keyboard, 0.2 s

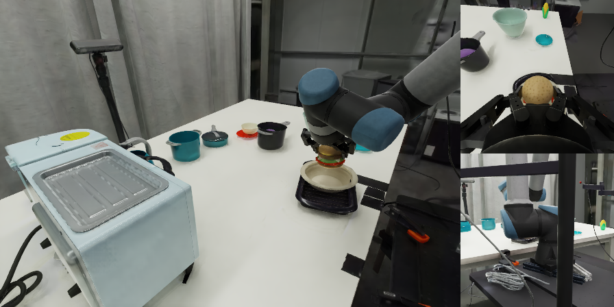R 282 327 629, 40 77 50, 81 -5 -58, 65. Camera 435, -1 46 89, 100 3 0

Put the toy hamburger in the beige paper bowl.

> a1 s2 x40
